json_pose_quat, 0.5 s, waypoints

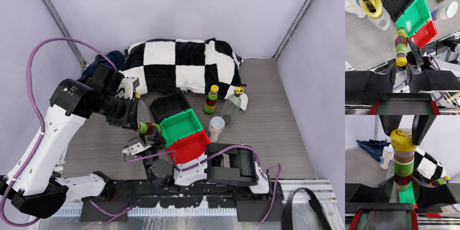R 200 126 177, 95 29 10, 22 -87 43, 52. L 174 165 278, 28 -34 -90, -32 -92 25, 31. Camera -114 15 854, 49 2 -87, -1 -100 -3
{"right": {"position": [0.200, 0.126, 0.177], "rotation": [0.056, 0.625, 0.246, 0.739], "gripper": 0.052}, "left": {"position": [0.174, 0.165, 0.278], "rotation": [0.152, 0.964, -0.139, 0.166], "gripper": 0.031}}

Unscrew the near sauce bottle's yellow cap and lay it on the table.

{"right": {"position": [0.200, 0.126, 0.176], "rotation": [0.060, 0.624, 0.248, 0.738], "gripper": 0.029}, "left": {"position": [0.174, 0.166, 0.278], "rotation": [0.218, 0.917, 0.328, 0.067], "gripper": 0.015}}
